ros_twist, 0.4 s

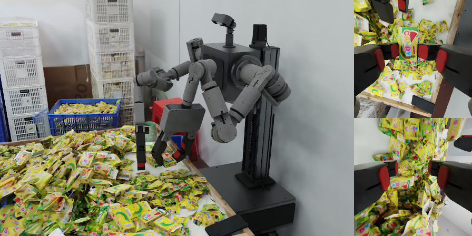R 533 169 87, 16 67 -73, 15 71 69, 106. L 434 306 148, 16 -23 -96, -98 -10 -14, 28. Camera 903 1675 883, -32 -88 -34, -94 34 0

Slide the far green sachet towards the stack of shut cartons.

right_twist: {linear: {x: 0.000, y: 0.000, z: 0.000}, angular: {x: 0.00, y: 0.00, z: 0.00}}
right_gripper: {position: 0.106}
left_twist: {linear: {x: 0.001, y: -0.002, z: 0.000}, angular: {x: 0.00, y: 0.00, z: 0.00}}
left_gripper: {position: 0.018}
